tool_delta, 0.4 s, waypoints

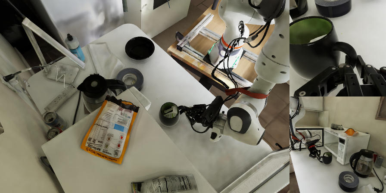R 203 855 362, -69 48 54, 66 12 74, 15. Camera 922, 0 89 45, 100 0 0

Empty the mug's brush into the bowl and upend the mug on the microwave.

R575498472500499499485
